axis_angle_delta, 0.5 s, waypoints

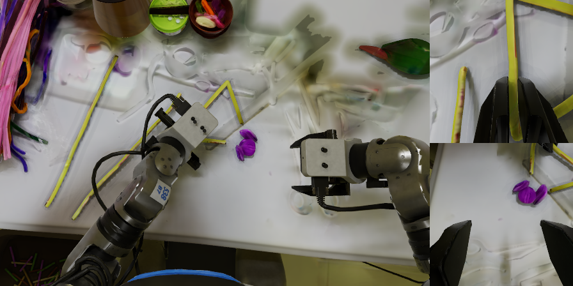R 199 -157 113, -2 64 -77, 100 1 -2, 59. L 290 7 12, 60 -33 -73, -66 -72 -21, 7. Camera 151 2 795, 12 -4 -99, 0 -100 4

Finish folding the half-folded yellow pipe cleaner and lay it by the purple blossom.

right gripper: 6.0
left position: 0.0 0.1 -0.1; rotation: -0.27 -0.51 0.82 0.2; gripper: 2.4
